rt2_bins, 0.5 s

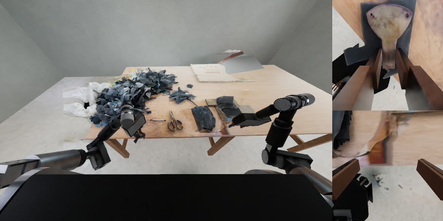R 479 -478 102, 24 1 -97, -2 -100 -2, 74. L 467 203 24, 0 0 -100, 82 -57 0, 17. Base. Camera 135 1 656, 66 0 -75, 0 -100 0

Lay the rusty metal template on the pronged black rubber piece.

0 128 128 128 128 128 128 0 128 128 124 128 128 128 255 128 128 128
